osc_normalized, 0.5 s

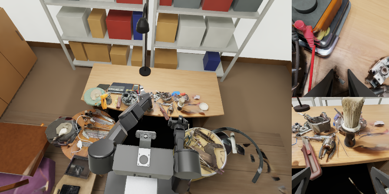R 436 -230 78, 92 0 -39, -1 -100 -3, 99. L 656 65 14, 57 19 -80, 41 -91 7, 24. Camera -190 -6 1283, 56 3 -83, 9 -100 2

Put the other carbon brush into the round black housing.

[0.000, 0.000, 0.000, 0.000, 0.000, 0.000, -0.98, 0.001, -0.001, 0.005, 0.013, -0.006, -0.014, 0.75]
